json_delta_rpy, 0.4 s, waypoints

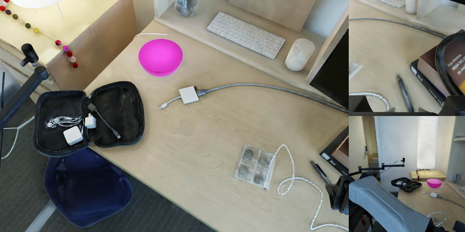R 548 -237 41, 70 48 -52, 58 -82 2, 39. Camera 152 23 774, 43 26 -87, 51 -86 0

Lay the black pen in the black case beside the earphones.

{"arm": {"position": {"x": 17.9, "y": 2.3, "z": -30.6}, "rotation": {"roll": 0.2, "pitch": -8.5, "yaw": 7.2}, "grip": 0.54}}
